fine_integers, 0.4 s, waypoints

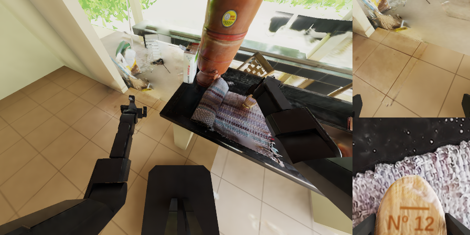R 639 -460 60, 28 -28 -92, -69 -72 1, 63. L 603 290 16, 84 13 -53, 4 -98 -18, 99. Base. Camera 220 24 545, 50 1 -87, 0 -100 -1
63942,-45966,6043,27206,-10941,5581,6282,60283,29013,1575,-26067,725,-14141,9875,0,0,0

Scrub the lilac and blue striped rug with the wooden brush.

62208,-50780,6492,28996,-7170,6218,4008,60273,29042,1565,-26084,712,-14121,9875,0,0,0
